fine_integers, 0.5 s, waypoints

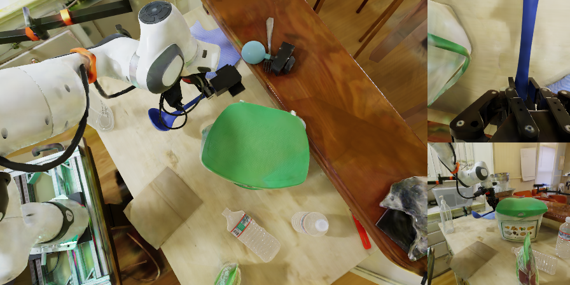R 568 222 131, 23 -16 -96, -26 94 -22, 22. Camera 482 -124 945, 7 23 -97, 95 -30 0
56786,22216,13128,-4150,28894,-2876,2157

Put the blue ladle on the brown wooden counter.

59277,18324,28991,-10259,26339,-3156,0
